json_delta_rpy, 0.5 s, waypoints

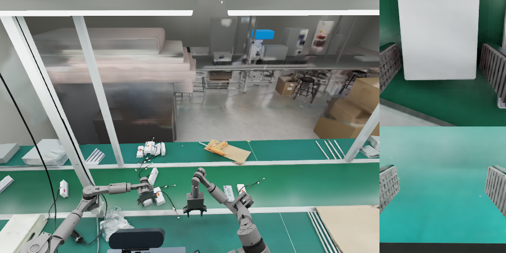R 384 -192 98, 1 0 -100, 5 -100 0, 73. L 544 136 6, 20 8 -98, 38 -92 0, 69. Camera -276 -141 1229, 82 -2 -57, -3 -100 0

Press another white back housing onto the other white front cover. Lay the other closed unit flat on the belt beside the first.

{"right": {"grip": 0.92}, "left": {"position": {"x": -4.4, "y": -13.2, "z": 50.0}, "rotation": {"roll": -0.3, "pitch": 0.0, "yaw": 0.1}, "grip": 0.89}}
